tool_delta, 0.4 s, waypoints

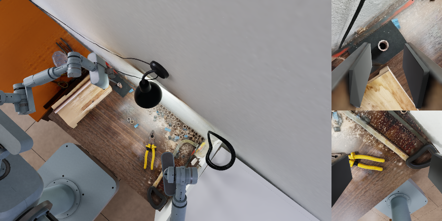R 26 1133 -34, -2 100 -1, 11 0 -99, 88. L -255 1248 431, 34 94 -1, 21 -8 -97, 34. Camera 1382, 2 98 21, 100 -2 0

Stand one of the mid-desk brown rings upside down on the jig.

R500500500500500500500 L484503465481520541501
